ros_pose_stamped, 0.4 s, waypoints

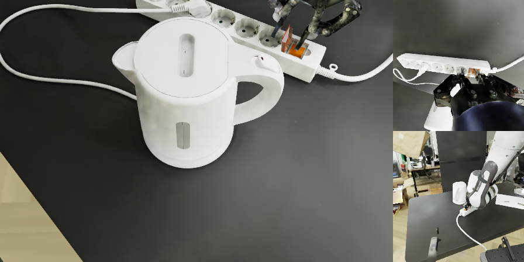R 560 184 52, 36 -5 -93, -32 93 -17, 37. Camera 940 382 539, -30 -32 -90, -73 68 0
pose: {position: {x: 0.5605, y: 0.1842, z: 0.0524}, orientation: {x: -0.175, y: 0.967, z: -0.057, w: 0.178}}
gripper: {position: 0.0372}

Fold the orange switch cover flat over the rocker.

pose: {position: {x: 0.5595, y: 0.1842, z: 0.0778}, orientation: {x: -0.179, y: 0.966, z: -0.058, w: 0.176}}
gripper: {position: 0.0376}
